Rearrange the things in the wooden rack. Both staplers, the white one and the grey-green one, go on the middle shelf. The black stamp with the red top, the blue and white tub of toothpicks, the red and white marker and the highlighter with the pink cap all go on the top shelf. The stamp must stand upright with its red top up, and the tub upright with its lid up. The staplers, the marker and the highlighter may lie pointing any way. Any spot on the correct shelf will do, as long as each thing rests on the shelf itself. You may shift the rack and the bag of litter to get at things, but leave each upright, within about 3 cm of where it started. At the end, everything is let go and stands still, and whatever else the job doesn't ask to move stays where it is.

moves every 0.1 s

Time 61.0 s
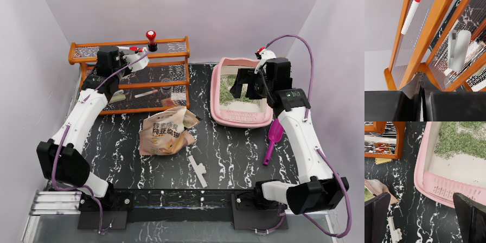C560 R556671382473558577596523516087 L433667410498542591545581463000

L472545496528484452500
L474540496530487452500
L473539498530489452500
L472540500530491453500
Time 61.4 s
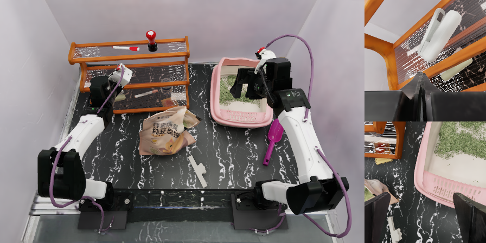C560 R556671382473558577596523516087 L423687404495531595575564483000

L470537503530493454500
L469535506530495456500
L470539510525495462500
L472542511519496467500
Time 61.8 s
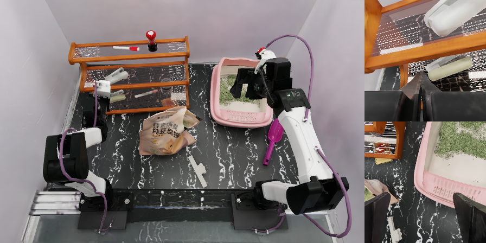C560 R556671382473558577596523516087 L408708403489516598596527506000

L479534508512497476500
L483528505507497483500
L492512501505499490500
L498505500505500494500
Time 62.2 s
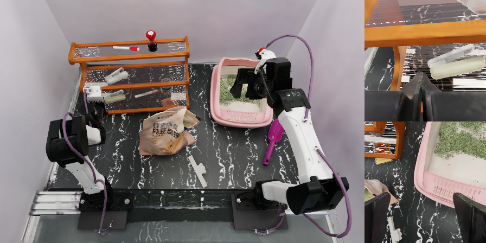C560 R556671382473558577596523516087 L403717405487514598599512512000

L501503499504501496500
L501504499503501497500
L501507498501501497500
L501509497
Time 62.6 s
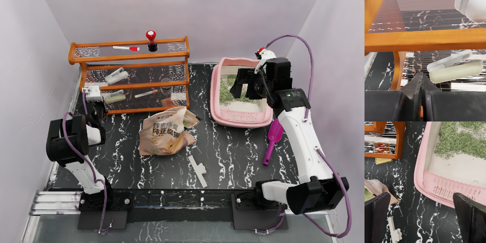C560 R556671382473558577596523516087 L403716406487511599599510512000

L500509497
L499507497
L499503498
L500499499
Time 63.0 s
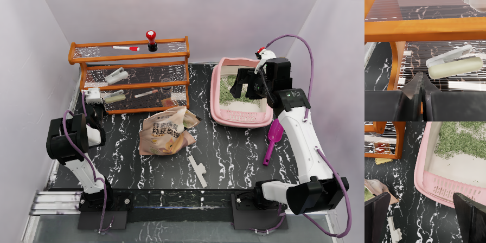C560 R556671382473558577596523516087 L403718405488511599599508511000

L500499500
hold
hold
L494496509506499499500
L488492518512497497500
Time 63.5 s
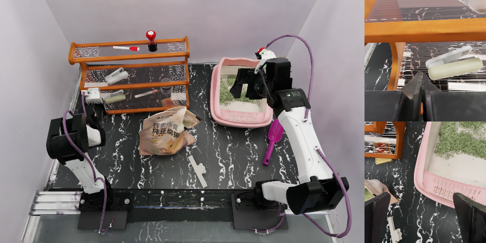C560 R556671382473558577596523516087 L402718405488510599599507512000

L480506527513493494500
L475515533513490491500
L484516534510492492500
L493515530506495494500
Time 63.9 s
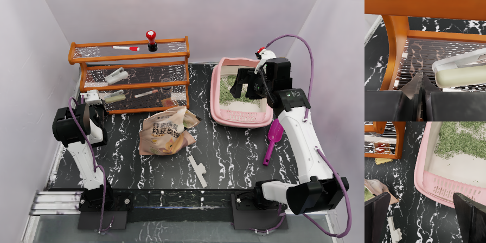C560 R556671382473558577596523516087 L398730412483508598599498517000

L496502524505497497500
L494494522504499499500
L499493518503500500500
L505496515501502500500
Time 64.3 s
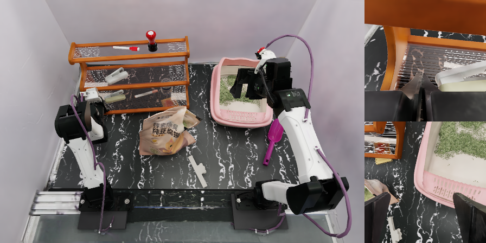C560 R556671382473558577596523516087 L397730417482505598598496518000

L519497508501509501500
L530496502501516501500
L533494501501521501500
L531492498501522501500
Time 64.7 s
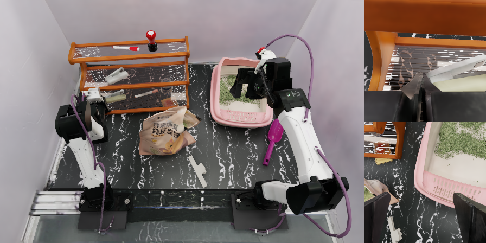C560 R556671382473558577596523516087 L401730417491505599599496510000

L528493498501522502500
L526493499501523502500
L522494500501522502500
L520497500500522502500
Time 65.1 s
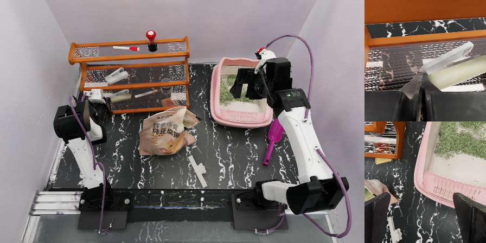C560 R556671382473558577596523516087 L407730417511505599599495490000

L519499501500522502500
L518502502499521502500
L512497494500517503500
L507494485500513503500
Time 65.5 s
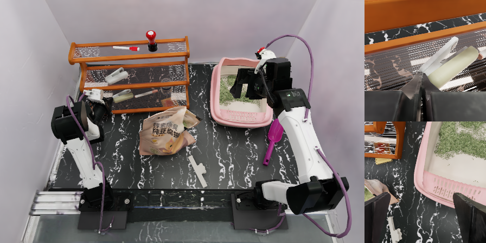C560 R556671382473558577596523516087 L411729416529504596596495471000

L506496481497512503500
L507497480495513502500
L511491479496516502500
L515490475496519502500
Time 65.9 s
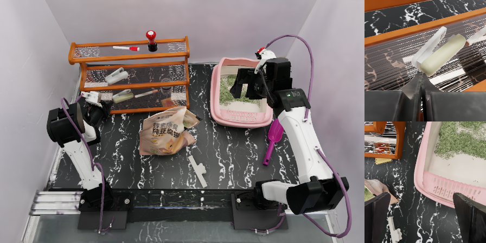C560 R556671382473558577596523516087 L412729410540507592592494461000

L516492468496522502540
L516493463496525502540
L507492474498519503540
L499493485500512503540
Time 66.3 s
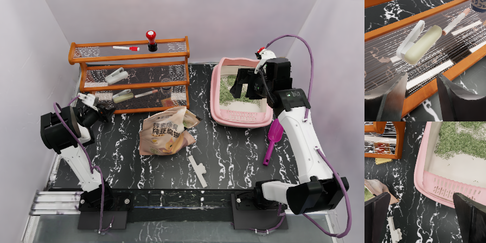C560 R556671382473558577596523516087 L413726402554509583584494446048

L500496493500507502540
L501497497500504502531
L502497499500503502510
L501496500
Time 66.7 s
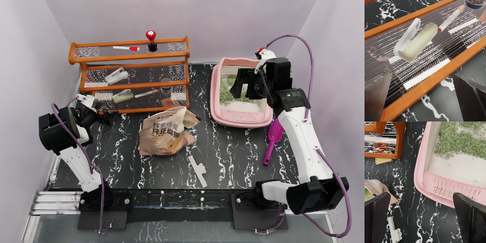C560 R556671382473558577596523516087 L413726401557509581582495443086

L501496501
L500495501
L500495501
L500494502
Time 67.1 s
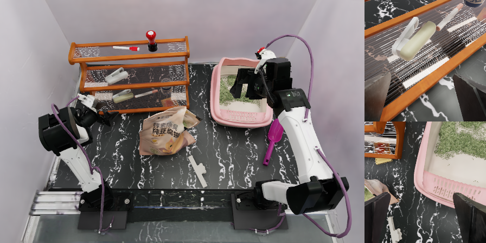C560 R556671382473558577596523516087 L414726401558510581581495442086

L499495503
L499498503
L499499502
hold
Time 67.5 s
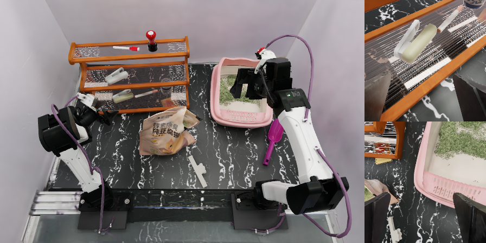C560 R556671382473558577596523516087 L413725401558510581581496442086

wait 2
L508503507504498498500
L516506514507496496500
L516511524506499494500
L513517531502501492500
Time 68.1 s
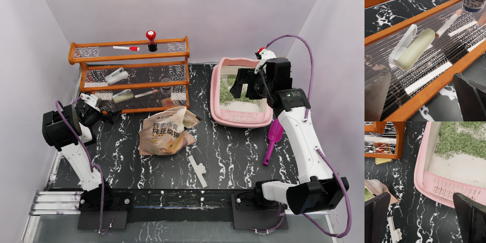C560 R556671382473558577596523516087 L416727404559506581581498441086

L506510534504505494500
L503502534506508497500
L505504524505507498500
L509509517502506498500
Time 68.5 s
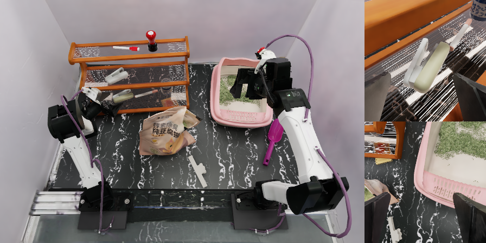C560 R556671382473558577596523516087 L417727416564499577577500436086

L510510509499503497500
L508508506498500497500
L505507502497499497490
L502507501497498498490
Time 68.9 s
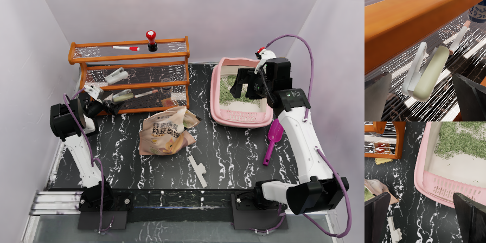C560 R556671382473558577596523516087 L418728417566498575575500434081

L502507501497498498481
L502507501497498498481
L502507501497498498481
L502507501497499498481
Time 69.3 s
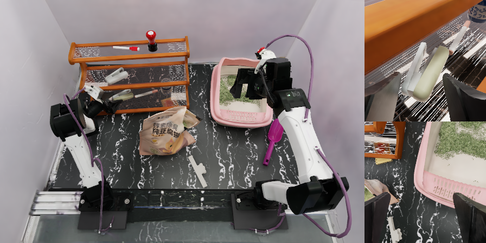C560 R556671382473558577596523516087 L419728417566498575575500434055

L502507501497499498481
L501507500498499498481
L500507500498499498481
L500507500498499498481
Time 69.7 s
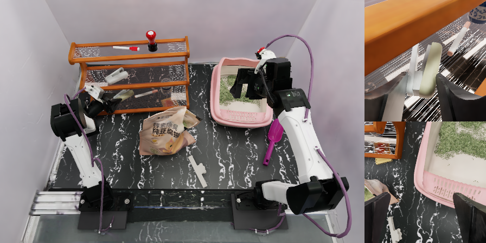C560 R556671382473558577596523516087 L419728418566498576576499434040

L500507500498499499490
L500507500498499499490
L500507499497499499490
L500507499
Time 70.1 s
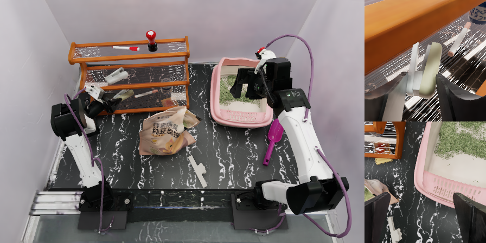C560 R556671382473558577596523516087 L419728418565497576576500435040

L500507499497500499490
L500506499497500499490
L500506499
L500506499
L500506499
L500506498
L500506499
L500505499
L500505499
L500505498
L500505498
L500505498
L500505498
L500505498
L500505498
L500505499
L500505498
L499500498499500500490
L499496497500500500490
L499496497
L499496497
L500497497
L500497497
L500496498
L500496498
L501497498
L501497498
L501497498
L501497498
L501497498
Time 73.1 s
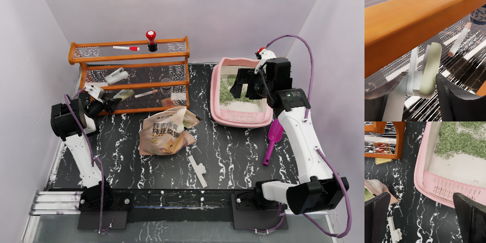C560 R556671382473558577596523516087 L419728418565498576576499435040

L501497498
L501497499
L501497499
L501497499
L500497499
L501498500
L501498500
L501498500
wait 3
L501498500
hold
hold
L500497500
L500497500
L500497500
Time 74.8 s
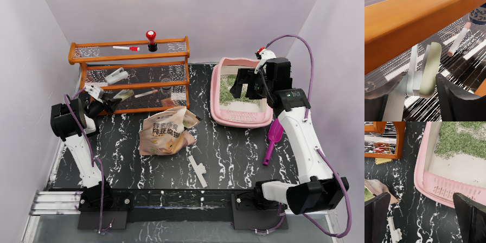C560 R556671382473558577596523516087 L419728417565498576576498435039

L500497500
L500497500
L500497501
L499497501
L499497501
L499497501
L499497501
L499497501
L499497501
L499497501
L499497501
L499497501
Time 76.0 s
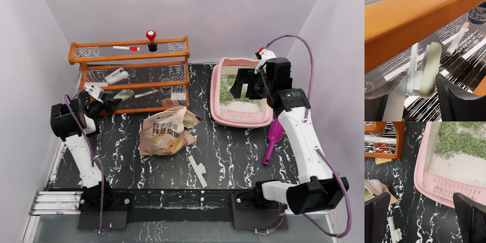C560 R556671382473558577596523516087 L419728417565498576576498435039

L498496493501500499490
L497494486501500497490
L497494480500500498490
L497494479
L497491479
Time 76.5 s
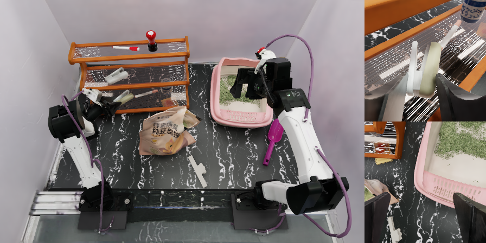C560 R556671382473558577596523516087 L419728411566499575575494434039

L498488480503498502490
L506479477503498502490
L513471476504498502490
L520467473506499503490
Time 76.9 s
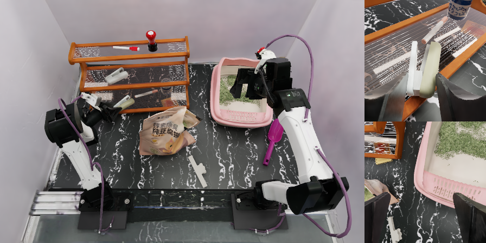C560 R556671382473558577596523516087 L422725402565501576575489435039

L523466472508499504490
L521472477508500504490
L518477484509501504490
L507482496509500504490
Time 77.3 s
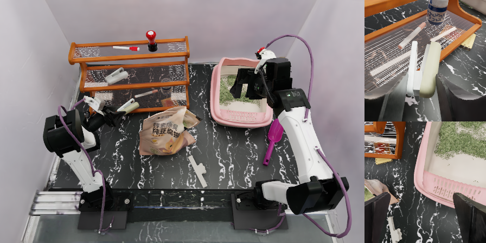C560 R556671382473558577596523516087 L429719393568501573573490433039

L501487502508498503490
L498488505508498503490
L497488506508498504490
L497488506508498504490
L497488507508498504490
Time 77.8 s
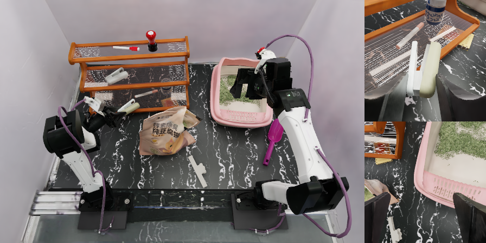C560 R556671382473558577596523516087 L429718392568501573573490432039

L498488506508498503490
L498490506507498503490
L498491505507499503490
L498495504504499502490
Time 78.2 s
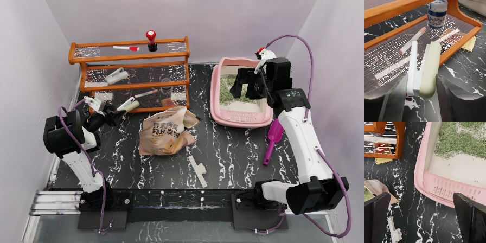C560 R556671382473558577596523516087 L429716393567498574574494433039

L498497503503499501490
L499499502
hold
hold
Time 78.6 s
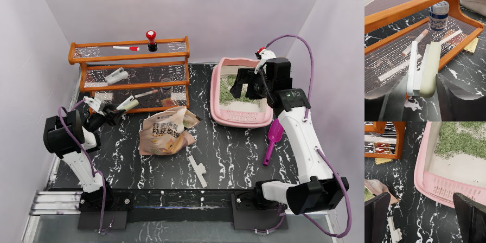C560 R556671382473558577596523516087 L429715393567497575574497433039

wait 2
L506502492494501498490
L511503483489501496490
L520491474487501496490
L526480467487501497490
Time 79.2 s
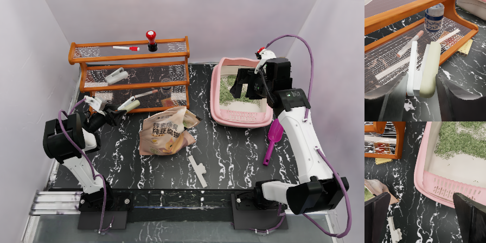C560 R556671382473558577596523516087 L432712390567499574574494433039

L528459480494500500490
L526446496500499503490
L522461521498496502490
L518476542494493501490
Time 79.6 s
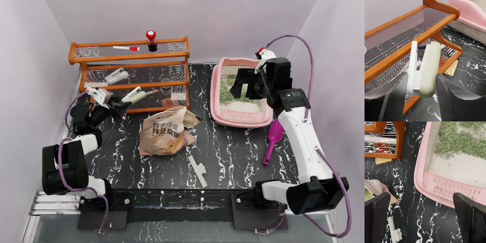C560 R556671382473558577596523516087 L442690389569494572572504431039

L517494562490492499490
L519505573487492498490
L519513577490495498490
L518515574494497499490
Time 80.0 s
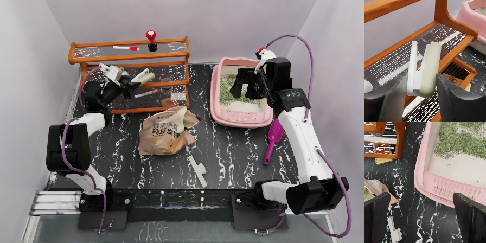C560 R556671382473558577596523516087 L451687411567496574574501433039

L513520558498498499490
L509523544499499500490
L504520523
L502513509500501500490
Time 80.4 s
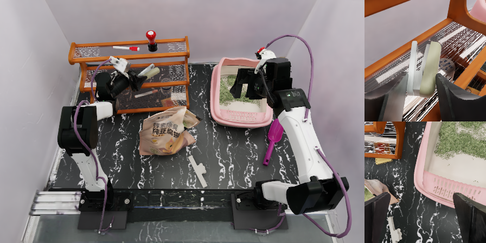C560 R556671382473558577596523516087 L454695424567498574574498433039

L500503502501501500524
L500499501502501500524
L500501500500501500521
L499504500
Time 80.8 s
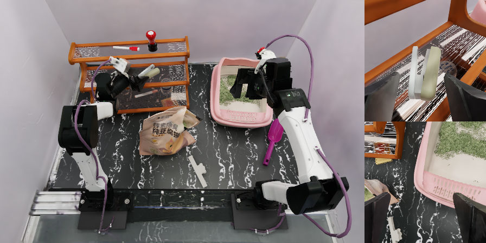C560 R556671382473558577596523516087 L454693424567496574574501433062

L500506500
L500507500
L499507500
L499506500
L499506500
L501507500
L501506499
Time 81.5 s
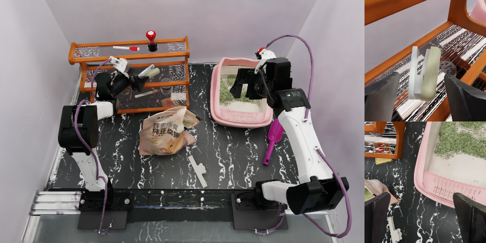C560 R556671382473558577596523516087 L454694424567496574574500433062

L501506499
L500503499
hold
hold
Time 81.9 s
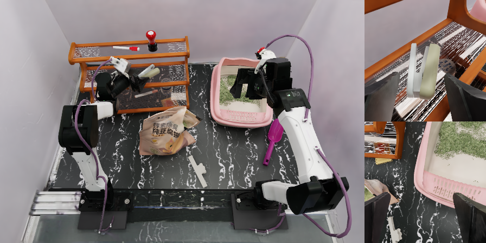C560 R556671382473558577596523516087 L454695424567497574574499433062

hold
L493496489501501500500
L486493477502503500500
L479494471501502500500
L473492467500499500500
